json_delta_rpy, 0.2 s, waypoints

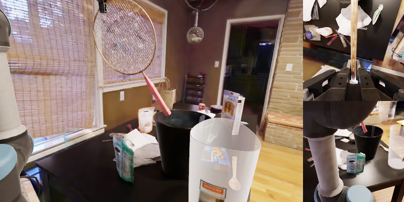R 392 56 722, 23 24 -94, -90 -31 -30, 8. Camera 8 -598 523, 70 68 -22, 71 -71 3

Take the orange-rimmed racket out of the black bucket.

{"arm": {"position": {"x": -40.1, "y": 98.5, "z": -45.9}, "rotation": {"roll": -18.3, "pitch": 8.3, "yaw": 4.7}, "grip": 0.00}}
